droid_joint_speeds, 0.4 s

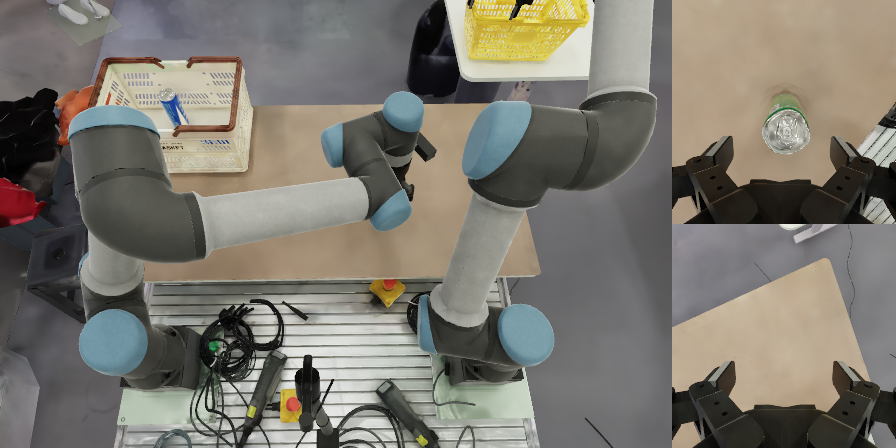R joints -190 -63 45 -72 -90 13, 678 -393 423, -1 1 -100, -40 -92 0, 85. L joints -249 -63 83 -111 -90 -12, 361 -163 172, 0 -1 -100, -84 -54 0, 85. Camera -149 -22 1045, 43 -1 -90, -2 -100 1

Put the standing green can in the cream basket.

[0.00, 0.00, 0.00, 0.00, 0.00, 0.00, 0.00, 0.00, 0.00, 0.00, 0.00, 0.00, 0.00, 0.00]
